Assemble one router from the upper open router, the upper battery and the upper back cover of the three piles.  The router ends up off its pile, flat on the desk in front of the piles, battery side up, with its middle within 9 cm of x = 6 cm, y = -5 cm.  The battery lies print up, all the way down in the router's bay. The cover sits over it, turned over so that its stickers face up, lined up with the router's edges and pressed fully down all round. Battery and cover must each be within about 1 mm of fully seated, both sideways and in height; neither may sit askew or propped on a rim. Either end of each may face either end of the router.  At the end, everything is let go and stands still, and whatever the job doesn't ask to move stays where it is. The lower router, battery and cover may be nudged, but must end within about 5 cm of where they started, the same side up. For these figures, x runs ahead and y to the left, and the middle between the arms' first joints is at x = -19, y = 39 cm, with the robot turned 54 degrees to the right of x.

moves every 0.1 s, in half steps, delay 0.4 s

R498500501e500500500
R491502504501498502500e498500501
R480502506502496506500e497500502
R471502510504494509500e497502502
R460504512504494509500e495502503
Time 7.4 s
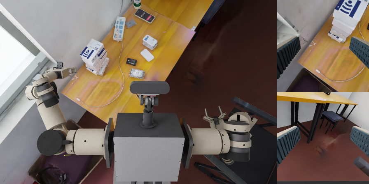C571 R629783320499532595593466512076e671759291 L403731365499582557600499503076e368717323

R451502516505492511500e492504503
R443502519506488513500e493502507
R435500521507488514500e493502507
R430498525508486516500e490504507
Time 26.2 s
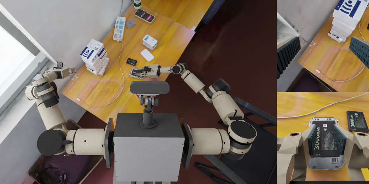C571 R502792386422560520524499597026e613745328 L403731365499582557600499503076e368717323

hold
R500494500
R500488500
R498492501498500494540
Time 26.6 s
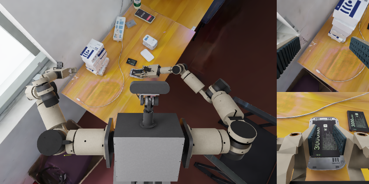C571 R502792386422559520524499597026e613745328 L403731365499582557600499503076e368717323

R497500502497498488540
R494500502498498487538
R494498502497500488519
R496498501498500489507
R496498501498500489500
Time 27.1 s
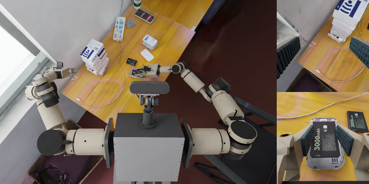C571 R502791386424562519524499597047e612742329 L403731365499582557600499503076e368717323

R498500501498500494500
R497498502499500496500
R496502501498500489500
R496500501498498489500
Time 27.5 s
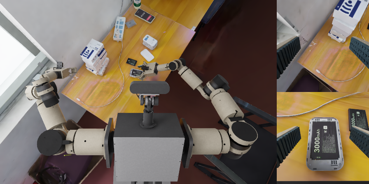C571 R501791386430569517523499597075e606736331 L403731365499582557600499503076e368717323

R496498501498498489500
R494498502498500489500
R494498502498500489500
R496500501497500492500
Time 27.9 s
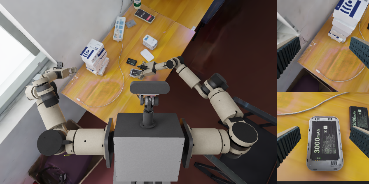C571 R501792386435574516523499597075e601731332 L403731365499582557600499503076e368717323

hold
hold
hold
hold
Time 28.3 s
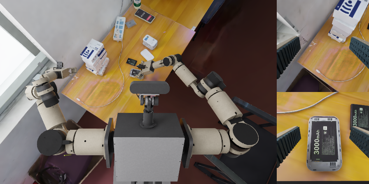C571 R500792386441579514522499597075e593725331 L403731365499582557600499503076e368717323

hold
hold
hold
hold
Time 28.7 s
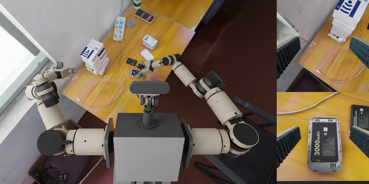C571 R499791386441580514522499598075e591723330 L403731365499582557600499503076e368717323

R502506499
R504512499
R504514499
R502514499
R502512499
R504510499
R503510501
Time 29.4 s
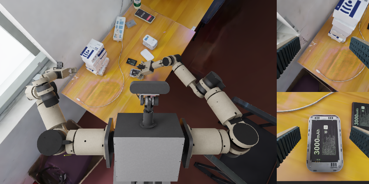C571 R500793386441580514522499598075e592724330 L403731365499582557600499503076e368717323

R500508500498500501495
R499506498498500501495
R500506500
R500508500
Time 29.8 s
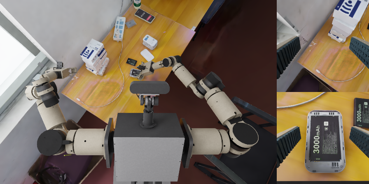C571 R500796386441580514522499598075e592726330 L403731365499582557600499503076e368717323

R500504500
hold
hold
R500500500500500500484
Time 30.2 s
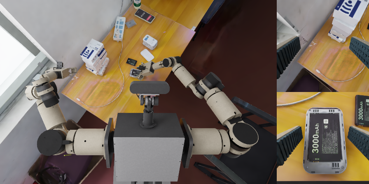C571 R501797386441580513522500598071e592726330 L403731365499582557600499503076e368717323

R500500500500500500484
R500500500500500500489
R500500500500500500493
R500500500500500500493
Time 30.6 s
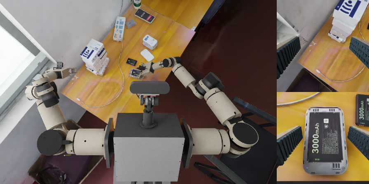C571 R500797386441580513522500597069e592726330 L403731365499582557600499503076e368717323

R500500500500500500493
R500494500
R500488500
R500486500
R500486500
R500492500
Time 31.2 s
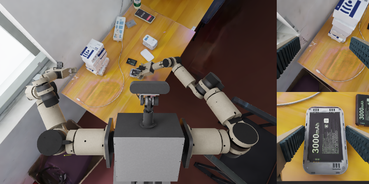C571 R500797386441580513522500598063e592726330 L403731365499582557600499503076e368717323

hold
hold
hold
R512492499500516500490
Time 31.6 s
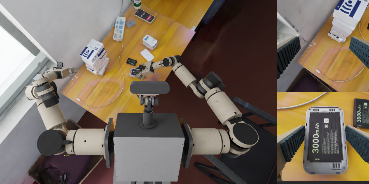C571 R500795386441580513522500598063e593726330 L403731365499582557600499503076e368717323

R524486496500532500490
R532490493501532497490
R530486495502532499504
R527482497503534501500
R527484497500534500490
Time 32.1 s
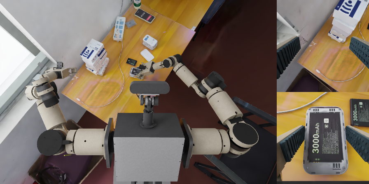C571 R502793386442579519531501595063e598727332 L403731365499582557600499503076e368717323

R528484496500534500490
R527482494502534499490
R526482495502534499490
R526482495501534502490
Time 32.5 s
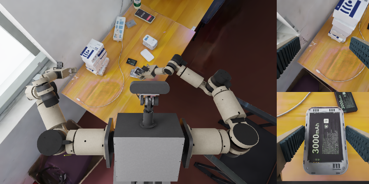C571 R508790385450580533556500583063e608725334 L403731365499582557600499503076e368717323

R526482495501534502490
R526482495500534500490
R523496495500530500490
R520510494500528500504
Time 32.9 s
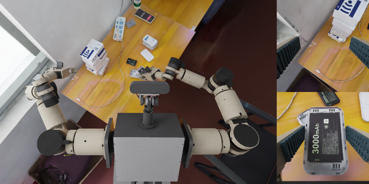C571 R514786384461580546576500565063e609721335 L403731365499582557600499503076e368717323

R516510495500522500490
R516510495500522500493
R520514494500528500493
R514512496500522500493
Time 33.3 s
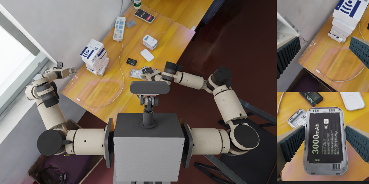C571 R520785383474580554590500543063e606718335 L403731365499582557600499503076e368717323

R514510496500522500490
R523514495500528500490
R516512495501520502490
R516510495500522500490
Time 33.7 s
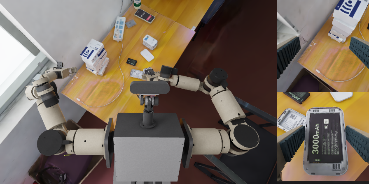C571 R524787382484580558597500525063e601719334 L403731365499582557600499503076e368717323

R521514496500528500490
R516512495500522500490
R517512493500522500490
R520512494500528500490
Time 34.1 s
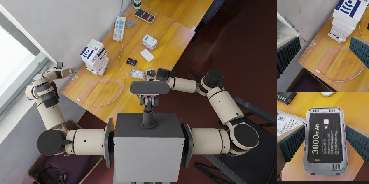C571 R529790381495579561600501507063e597721332 L403731365499582557600499503076e368717323

R514510496500522500490
R516512495500522500490e480520487
R522514493500528500490e477522484
R514512493499522503490
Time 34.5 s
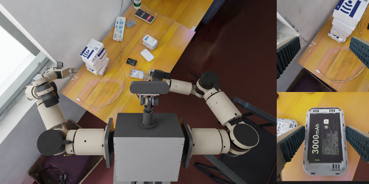C571 R533792380507579560599500487063e591722330 L403731365499582557600499503076e368717323

R516512495501522502490
R520514494500528500490
R514510493500522500490
R505516497500508500490
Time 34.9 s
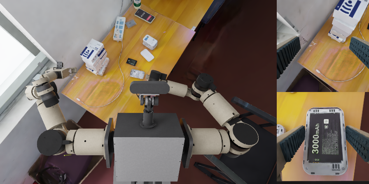C571 R537795379518579558595501469063e586725327 L403731365499582557600499503076e368717323

R500526500
R500518500
R501506497e501518494
R500504500e501518494
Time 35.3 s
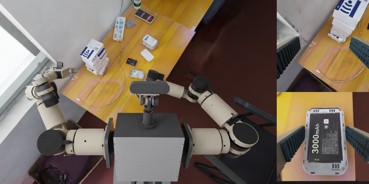C571 R541798378527579555589501454063e582726324 L403731365499582557600499503076e368717323

R499508498
R500506500
hold
hold
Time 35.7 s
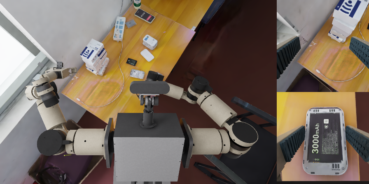C571 R541800378528579555589501454063e581729323 L403731365499582557600499503076e368717323

R499500498500500500514
R499500498500500500514
R500502500500500500511
hold
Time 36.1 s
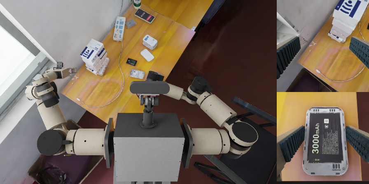C571 R541801378528579555589501454063e581730323 L403731365499582557600499503076e368717323

hold
hold
hold
R500484500
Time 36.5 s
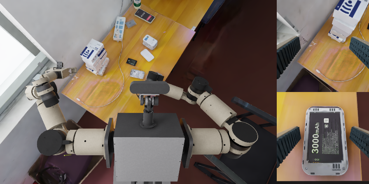C571 R541801378528579554589501454075e581730323 L403731365499582557600499503076e368717323

R500468500
R493466522503484501500
R486470540506466501500
R488472544507464500500
R488472544507464500500e550504522
R487472545507464500500e552504521
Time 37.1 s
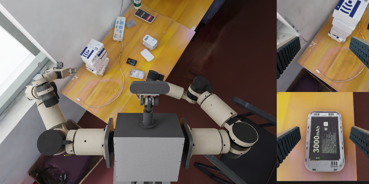C571 R540797378526579555590501456075e583728324 L403731365499582557600499503076e368717323

R485472543507464500500
R485470543507464500500
R488472544508464502500
R488472544508464502500
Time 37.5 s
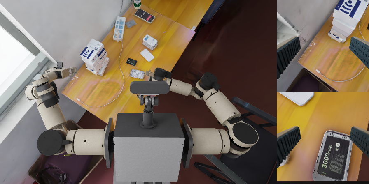C571 R537791388508576564599503483075e594728330 L403731365499582557600499503076e368717323

R488472544507466500500
R487470545507464500500
R490472543507464500500
R488472544507466500500
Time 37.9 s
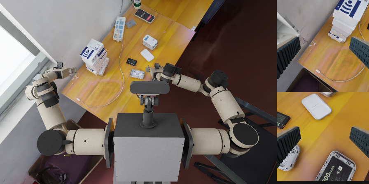C571 R533785397489572568599504512075e605726334 L403731365499582557600499503076e368717323

R488472544507466500500
R495482525506482501500
R504496507
hold
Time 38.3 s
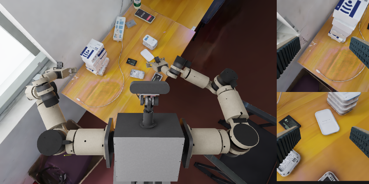C571 R529779406469568566592503540075e615724336 L403731365499582557600499503076e368717323

hold
hold
R498502501499498498500e497500499
R492510503497494499500e494504499
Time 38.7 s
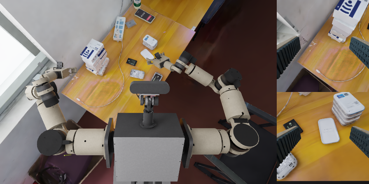C571 R528776411461566564586502550075e619723336 L403731365499582557600499503076e368717323

R484520505497492499500e492510498
R482528509497490499500e486514497
R479532512496486501500e485518496
R481538515497486502500e482520495
R483540518499488503500e481522493
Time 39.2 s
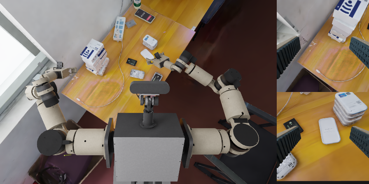C571 R527777411460567563585502553075e618724336 L403731365499582557600499503076e368717323

R488542522501490502500e478522493
R493542526501492502500e476522492
R502542528503494501500e477520491
R506542527506496501500e480518492
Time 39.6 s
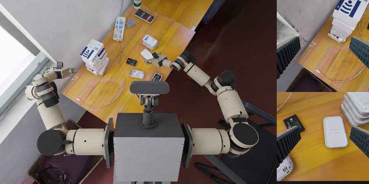C571 R523784414453567557579503561075e615728335 L403731365499582557600499503076e368717323

R513540523e483516492
R515536519503500498500e486514493
R512526514e488510493
R508516509502500499500e493506497
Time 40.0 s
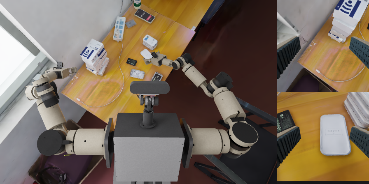C571 R522793420449565556576503565075e610732333 L403731365499582557600499503076e368717323

R502508503e497502499
hold
hold
hold
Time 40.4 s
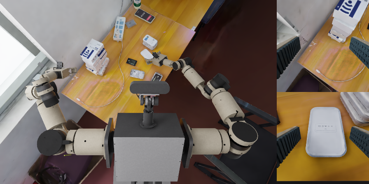C571 R525800424450564558576500565075e607735332 L403731365499582557600499503076e368717323

hold
R500498500e500500500
Re500498500
Re500498500
Re500500500
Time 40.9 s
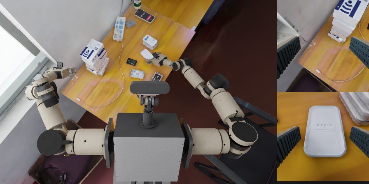C571 R525800424450564558576500565075e607735332 L403731365499582557600499503076e368717323

hold
hold
hold
hold
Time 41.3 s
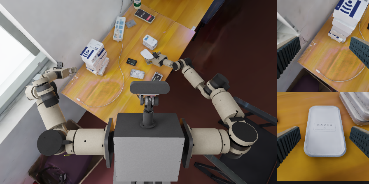C571 R525800424450564558576500565075e607735332 L403731365499582557600499503076e368717323

R500500500500500500485
R500500500500500500485
R500500500500500500489
hold
hold
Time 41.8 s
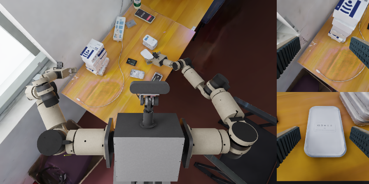C571 R525800424450564558576500565074e607735332 L403731365499582557600499503076e368717323

hold
R502496499
R504492495
R508494490
R513498487
R514502486
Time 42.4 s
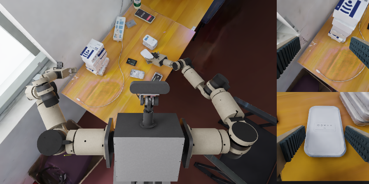C571 R525800424450564558576500565063e608735332 L403731365499582557600499503076e368717323

R514502486
R514500486
R514500486
R509502492
